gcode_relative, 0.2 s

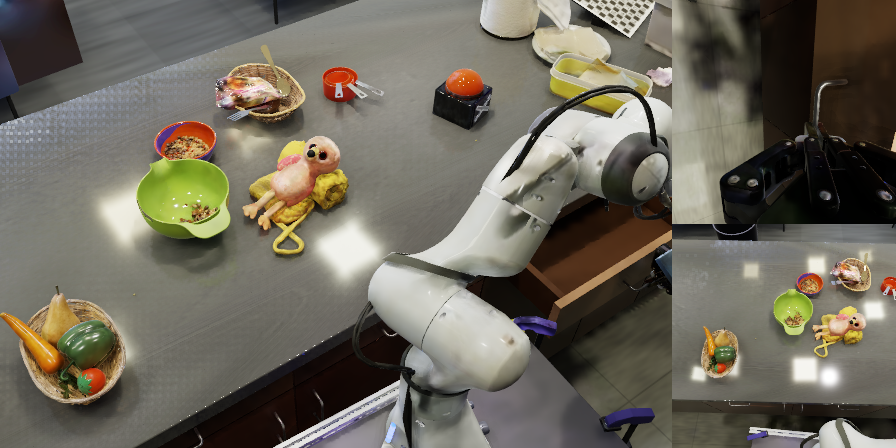R 34 -628 -98, 48 3 -87, 87 4 48, 6. Camera -443 454 1118, 58 -35 -73, -52 -85 0

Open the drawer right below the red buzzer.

G91 G1 X0.0 Y0.0 Z0.0 A-0.1 B0.2 C0.0 S0.3
